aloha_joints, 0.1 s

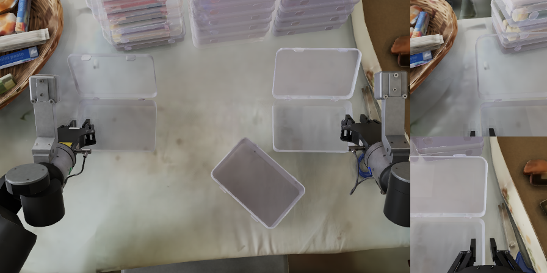R joints -16 54 -21 -114 68 28 -38, 381 -285 66, 62 -1 -79, 0 -100 0, 21. L joints 18 33 17 -107 -47 36 28, 378 260 22, 61 0 -79, 0 -100 0, 21. Camera 151 5 889, 23 0 -97, 1 -100 0
[0.311, 0.568, 0.299, -1.874, -0.816, 0.633, 0.495, 0.30, -0.285, 0.938, -0.374, -1.995, 1.192, 0.489, -0.656, 0.29]

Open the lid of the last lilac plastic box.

[0.320, 0.571, 0.279, -1.919, -0.837, 0.669, 0.519, 0.32, -0.306, 0.968, -0.351, -1.987, 1.202, 0.474, -0.624, 0.31]
